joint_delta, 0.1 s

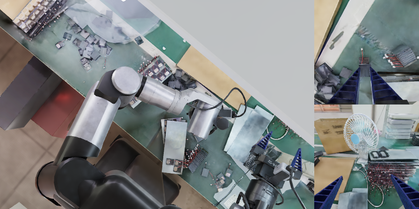R joints 10 -20 5 -136 -9 41 -81, 442 -221 240, 96 14 -25, 15 -99 2, 103. L joints -67 31 -72 -89 61 77 67, 346 33 44, 7 -7 -100, -79 -62 -1, 22. Camera 264 170 1228, 1 0 -100, 64 -77 0

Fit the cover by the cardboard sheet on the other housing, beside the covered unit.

L515515494488492487503491
